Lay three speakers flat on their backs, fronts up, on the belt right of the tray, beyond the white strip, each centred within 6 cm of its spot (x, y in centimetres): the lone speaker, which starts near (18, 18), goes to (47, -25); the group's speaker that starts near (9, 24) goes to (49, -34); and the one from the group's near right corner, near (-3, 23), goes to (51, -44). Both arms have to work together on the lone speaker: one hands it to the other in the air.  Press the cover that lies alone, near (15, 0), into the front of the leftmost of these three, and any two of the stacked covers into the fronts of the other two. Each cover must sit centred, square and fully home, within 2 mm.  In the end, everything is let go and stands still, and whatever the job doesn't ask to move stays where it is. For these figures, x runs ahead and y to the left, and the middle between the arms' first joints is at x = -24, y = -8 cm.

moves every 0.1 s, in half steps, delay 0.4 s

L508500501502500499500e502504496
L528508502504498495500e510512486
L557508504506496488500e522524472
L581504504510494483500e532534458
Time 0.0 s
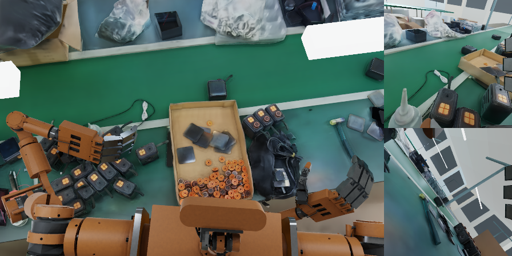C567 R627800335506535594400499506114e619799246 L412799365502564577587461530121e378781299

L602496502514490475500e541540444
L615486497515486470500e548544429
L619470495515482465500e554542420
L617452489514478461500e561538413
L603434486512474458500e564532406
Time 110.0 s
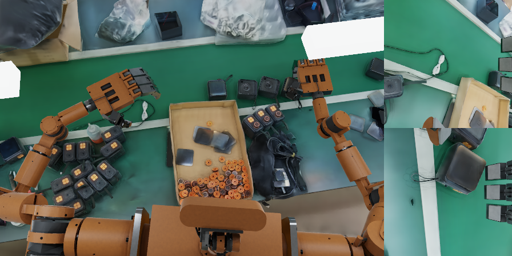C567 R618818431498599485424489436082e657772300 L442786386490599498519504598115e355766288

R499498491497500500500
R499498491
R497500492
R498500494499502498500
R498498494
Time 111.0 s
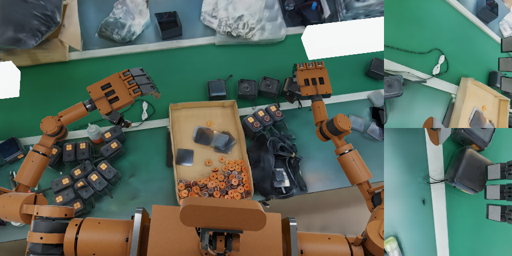C567 R617818427500598482422489438082e659773298 L442786386490599498519504598115e355766288

R498500494497500500500
R498500494
R498500494
R499498496
hold
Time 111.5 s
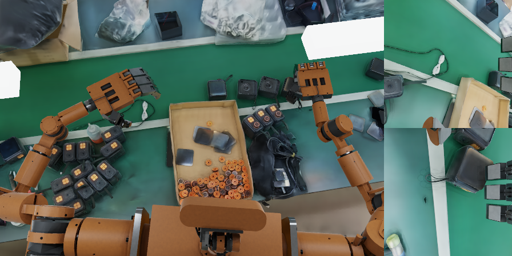C567 R617817425501598482422489438082e659773296 L442786386490599498519504598115e355766288

R500500497
R499498498
R500496500e493506497
Re493506497
hold
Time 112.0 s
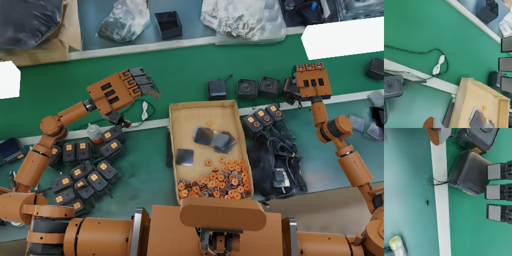C567 R616817424501598481423489438082e660773296 L442786386490599498519504598115e355766288

hold
hold
R500506497
R499512496
R501518494
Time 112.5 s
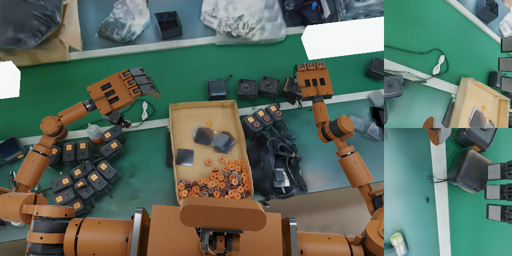C567 R617816424501598482422490438082e659774295 L442786386490599498519504598115e355766288

R501522494
R500518497499502498500
R499514498
R497510500500502500500
R497508500500504500500
R498508501
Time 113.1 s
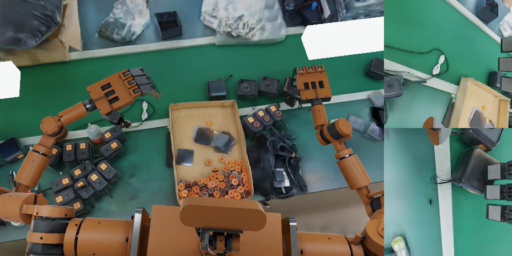C567 R617820423501598481422489438082e658776294 L442786386490599498519504598115e355766288

R498508501
R499508498
R500510500
R500506500
hold
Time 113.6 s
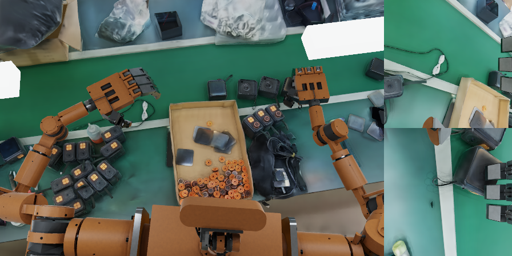C567 R617822423501598481421489440082e656777294 L442786386490599498519504598115e355766288

R500488500
R500476500
R500478500
R500478500500502500507
R500474500500502500507
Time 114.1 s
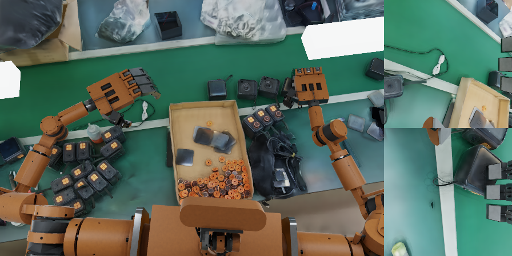C567 R617823423501598481421489440082e655778294 L442786386490599498519504598115e355766288

R500472500
R500484500
R500484500
R500476500
R500478500
